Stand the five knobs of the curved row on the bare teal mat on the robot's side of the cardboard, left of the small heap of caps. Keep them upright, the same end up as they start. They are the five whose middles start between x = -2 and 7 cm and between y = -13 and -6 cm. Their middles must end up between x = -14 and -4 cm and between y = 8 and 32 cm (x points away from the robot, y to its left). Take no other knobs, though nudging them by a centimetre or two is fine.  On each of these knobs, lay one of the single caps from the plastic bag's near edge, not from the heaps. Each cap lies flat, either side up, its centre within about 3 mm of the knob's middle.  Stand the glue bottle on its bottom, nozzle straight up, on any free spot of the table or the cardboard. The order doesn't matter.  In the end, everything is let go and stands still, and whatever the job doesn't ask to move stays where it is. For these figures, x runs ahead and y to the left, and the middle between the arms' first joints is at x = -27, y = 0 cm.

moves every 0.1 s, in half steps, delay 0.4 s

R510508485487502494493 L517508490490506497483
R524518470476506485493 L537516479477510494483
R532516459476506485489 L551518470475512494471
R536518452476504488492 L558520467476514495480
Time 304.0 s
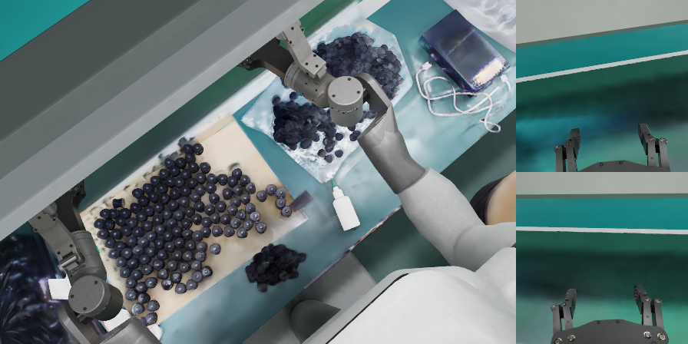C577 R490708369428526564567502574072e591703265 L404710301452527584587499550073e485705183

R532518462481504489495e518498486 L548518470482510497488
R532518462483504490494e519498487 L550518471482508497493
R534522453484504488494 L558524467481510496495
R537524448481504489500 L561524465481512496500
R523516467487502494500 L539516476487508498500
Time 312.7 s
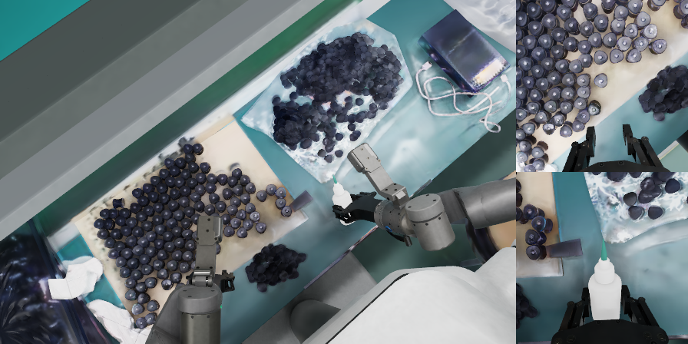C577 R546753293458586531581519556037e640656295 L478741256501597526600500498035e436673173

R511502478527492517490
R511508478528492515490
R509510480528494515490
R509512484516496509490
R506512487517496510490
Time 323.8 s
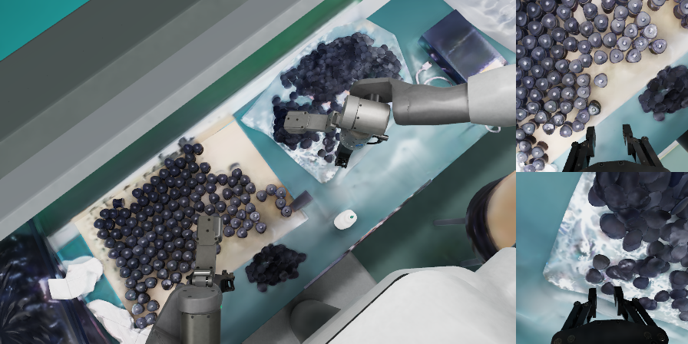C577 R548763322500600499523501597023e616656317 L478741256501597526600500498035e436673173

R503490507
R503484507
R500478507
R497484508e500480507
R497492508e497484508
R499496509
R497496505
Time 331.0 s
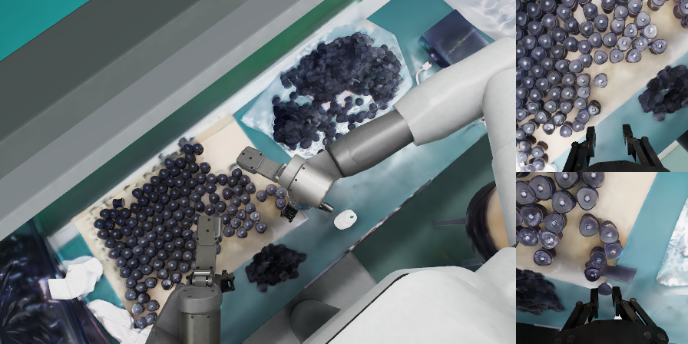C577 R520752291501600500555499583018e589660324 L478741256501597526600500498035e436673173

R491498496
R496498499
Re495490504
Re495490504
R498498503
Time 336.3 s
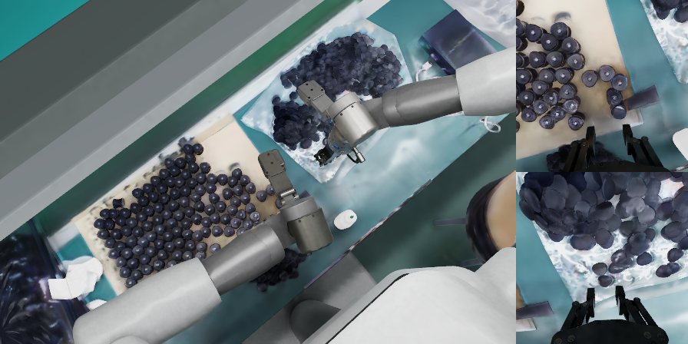C577 R542759320500600500585500553026e610650322 L513750287492598520593500537035e451669233

L508512506
L511512505500498500500
L506508502
L503504500
hold
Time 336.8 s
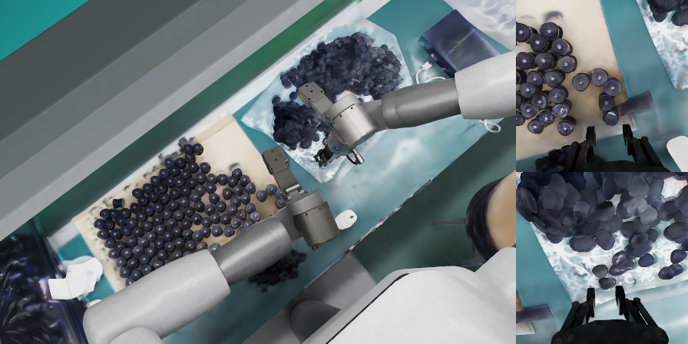C577 R542760319500600500585500553026e611652321 L515753288492598519592500539035e454669236

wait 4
R502508501 L500512503
R502514501 L499522502
R501516498 L498524499
R500510497 L498514499
R501506496 L499510502
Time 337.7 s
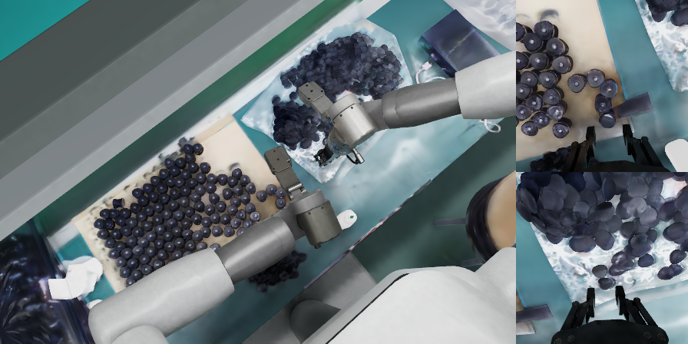C577 R542761320500600501585500553026e611652321 L516754289492598519592500540035e456669236

R500506497 L499512502
R500506497e505514493 L499514502
R500506497e506514492 L499512502
R500506497 L499512502
R500506500 L500512500
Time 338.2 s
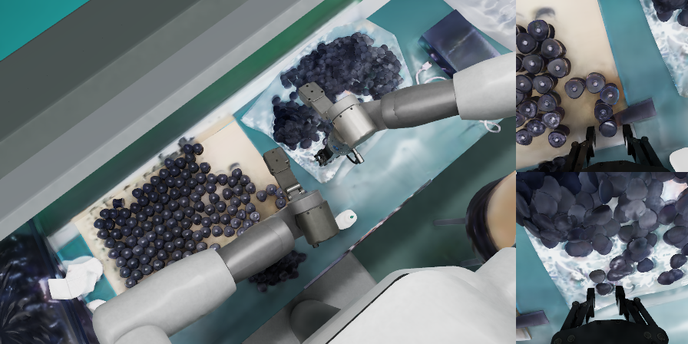C577 R542763320500600500585500553026e610653321 L516759289492598519592500540035e457671236

R500504500500502500493 L500508500
R500504500500502500493
hold
R497502498
R497502498
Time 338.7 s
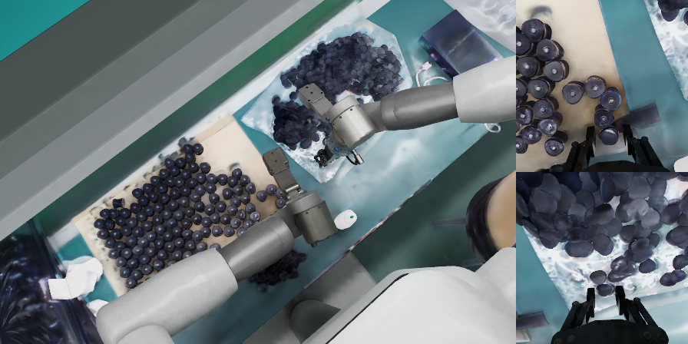C577 R542764320500600500585500553024e611655320 L515761290492598519592500540035e457672236

R497502498
R497502498499500502491 L500500500500500500480
R497502498499500502491 L500500500500500500480
R498502496500500500494 L500500500500500500488
R500502497500500500494 L500500500500500500495
R500502497500500500494 L500500500500500500495
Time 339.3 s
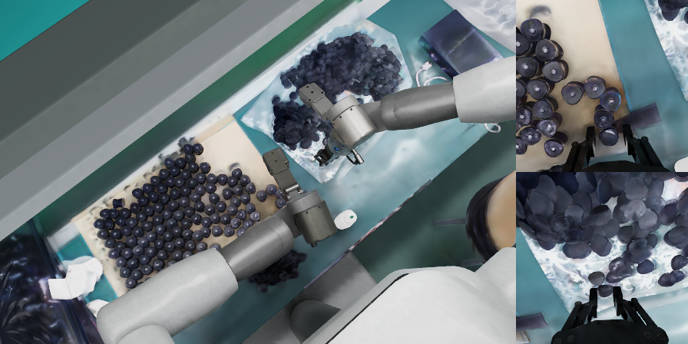C577 R542764320500600501585500553018e611655320 L515761290492598519592500540028e457672236

R500502497500500500504 L500500500500500500495
L500500500500500500505
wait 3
R500486497 L500478500
R500470497 L500458500
R487452491 L484448481
R475442487 L466452459501502498500
R463460476 L458474446500506500500
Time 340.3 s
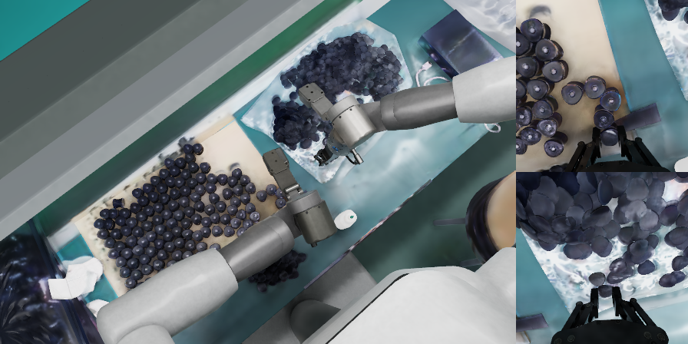C577 R542763319500600500585500553018e611655320 L515761289491598519592501540021e456671235

R456480472 L457490443500508500500
R455488463 L455500439500508500500
R471490479 L471500462
R471494479499496502500 L472500460500506500500
R464496472 L464500450500510500500e460466467
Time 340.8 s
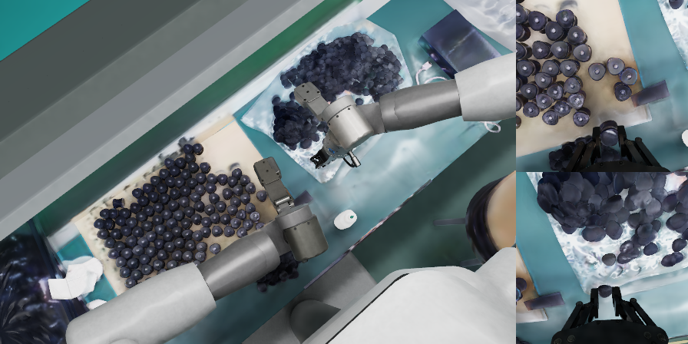C577 R537754315501600500585499552018e610654321 L508752280492598520593500536021e447667230

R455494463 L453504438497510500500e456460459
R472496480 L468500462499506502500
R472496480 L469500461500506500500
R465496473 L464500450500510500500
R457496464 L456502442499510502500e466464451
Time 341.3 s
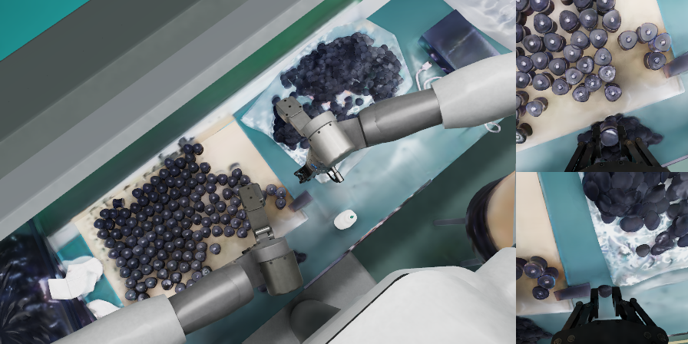C577 R528753307500600500584500554018e602657322 L500753267494598520596500529019e437662220

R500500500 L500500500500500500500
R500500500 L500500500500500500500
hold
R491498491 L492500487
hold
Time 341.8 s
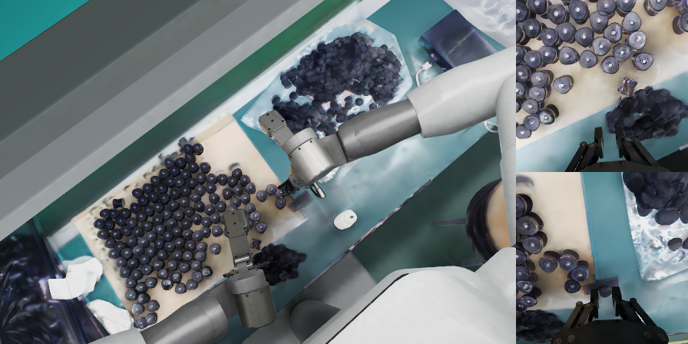C577 R522753301500600499584501554018e595661323 L493753258495598519597501524016e431657212

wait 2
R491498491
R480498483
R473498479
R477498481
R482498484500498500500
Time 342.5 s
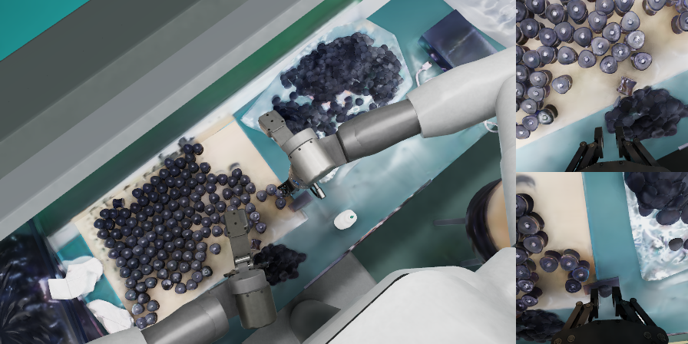C577 R522753301500600500584500554018e594661323 L493753258496598520597499523016e431656212

R485498487
R489500492
R489500492
R489498492e480494503
R487498491500498500500e479494505
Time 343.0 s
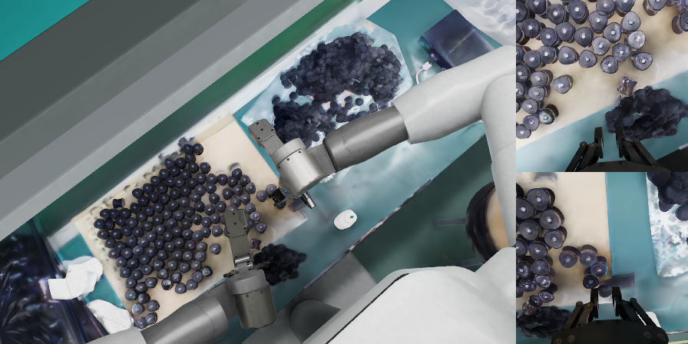C577 R517752296500600500584500555018e589663323 L493753258496598520597500523016e431656212

R489498495
R494500498
hold
hold
hold
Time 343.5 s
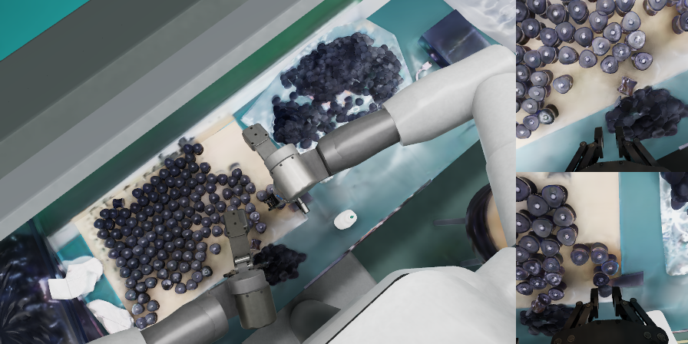C577 R514752294500600500583500555018e586663323 L493753258496598520597500523016e431656212

hold
R501508498
R502516497
R502518497
R503518495
R501514496
R502514497
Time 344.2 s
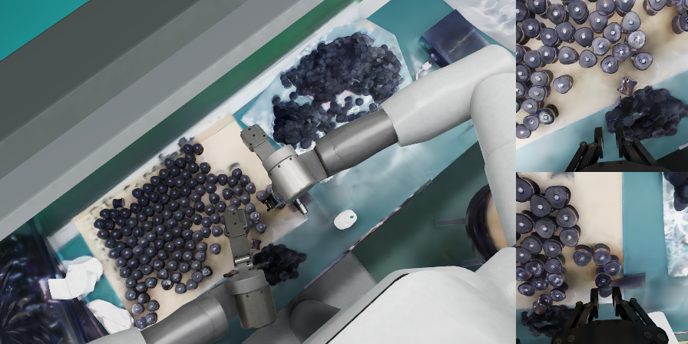C577 R514753294500600500583500555018e585663323 L493753258496598520597500523016e431656212

R501514498
R501512498
R500508497
R501506498
R501504498
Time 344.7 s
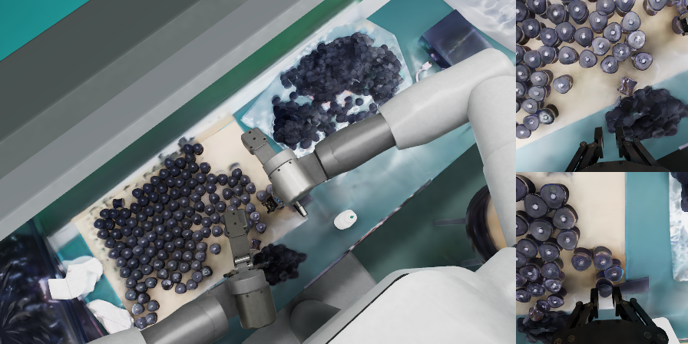C577 R514757294500600500583500555018e585665322 L493753258496598520597500523016e431656212

hold
hold
hold
R501500498500500500514
R501500498500500500509
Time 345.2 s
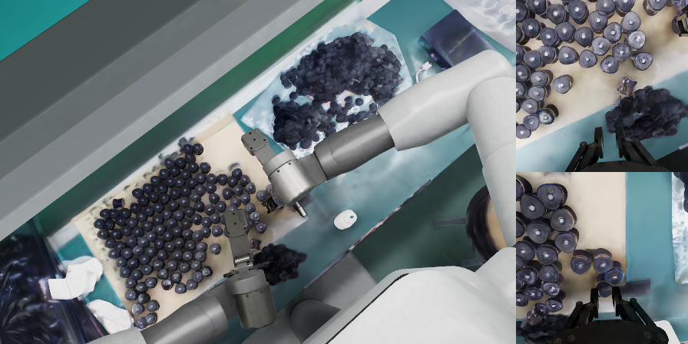C577 R514758294500600500584500555018e585665322 L493753258496598520597500523016e431656212

hold
hold
hold
hold
R500490500 L500502503498504499514
R500480500 L501502506497508500500
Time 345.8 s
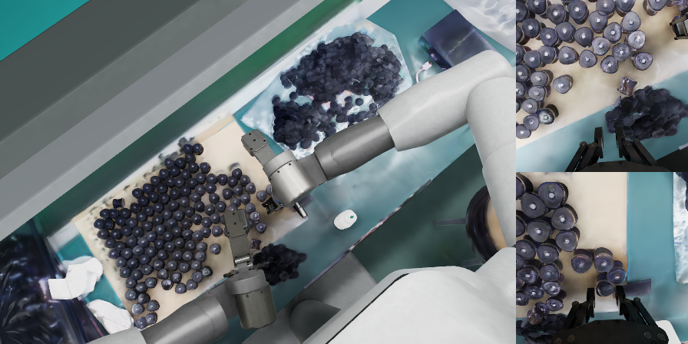C577 R514758294500600500583500555026e585665322 L493753258496598520597500523016e431656213

R503468510500514500500 L499504509496512502500
R504460518502528501500 L500504510494516501495
R515470530502532501500 L499504512494518501500
R525482537500534503500 L501504513494518501500
R530494544502536501500 L501506513492520501505e508484530
R531500539500536500500 L500506514492524501506e510484531
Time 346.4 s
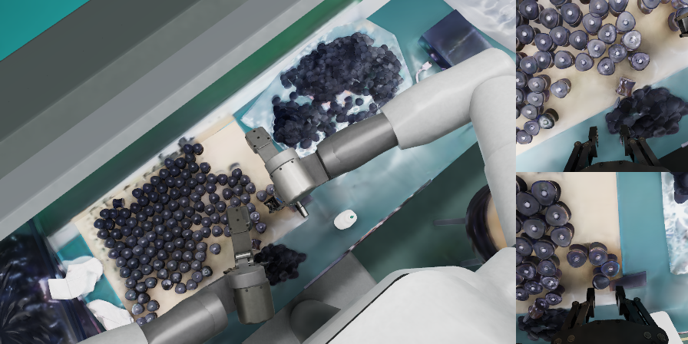C577 R516753295501600500589499546026e588664322 L493754259497598518599500514028e432655215

R531502539499538502500 L498506516492524501508
R533502540499540502500 L498508516492524501505
R535502540500540500500 L501508516492524501500
R534504539500538500500 L500508514493522503500
R533504540500538500500 L498510513493522503500
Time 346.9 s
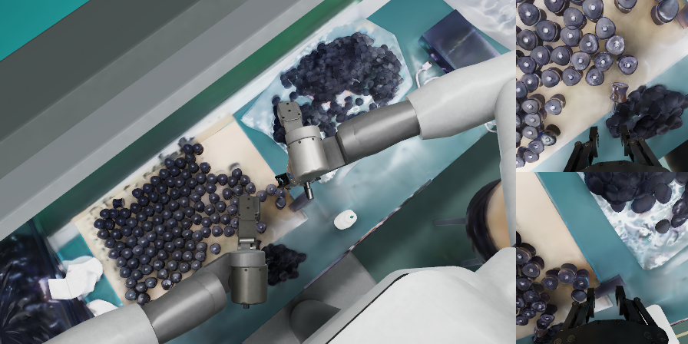C577 R523752305500600501599500516026e598663321 L494755262499599511600501494030e433652221

R534504541498540499500 L499512512492522501500e511508515
R535512540497540500500 L499512509494518501500e510510510
R534518539499538502500 L504510505496514499500
R526526528500536500500 L503508502496512499500
R517530522500536500500 L500508503497510500500
